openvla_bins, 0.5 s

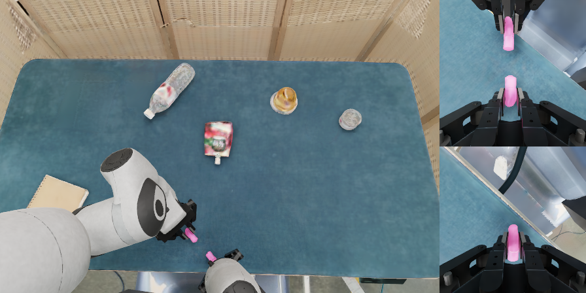R -5 313 748, -11 21 97, -74 64 -22, 14. L -90 231 779, 33 63 70, -73 64 -23, 16. Camera 859, -2 -35 -94

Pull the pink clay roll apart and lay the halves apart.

132 130 125 128 128 128 0 124 124 127 128 128 128 0
